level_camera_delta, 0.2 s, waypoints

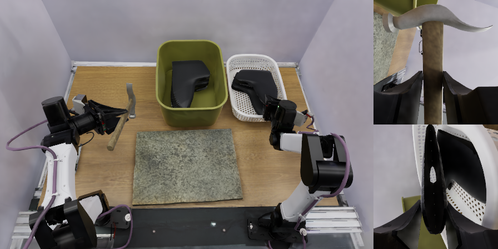R 353 821 625, 23 33 92, 2 94 -34, 30. L -191 681 453, 72 26 65, 4 -94 33, 28. Camera 940, 2 85 52, 100 -2 0

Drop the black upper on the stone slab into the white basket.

R493475508510497505470 L500500500500500500472
